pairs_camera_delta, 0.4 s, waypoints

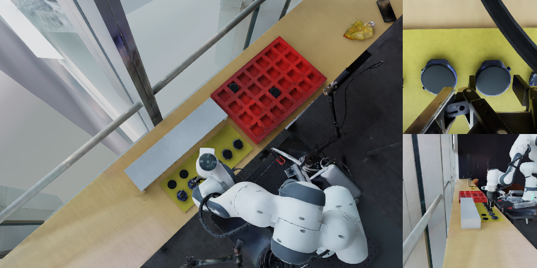R 19 192 1434, -1 27 96, -74 65 -19, 51. Camera 1466, 1 -28 -96

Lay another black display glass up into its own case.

position x=+1 y=+0 z=+0 rotation rx=-0.2 ry=+0.3 rz=+0.1 grip=+8
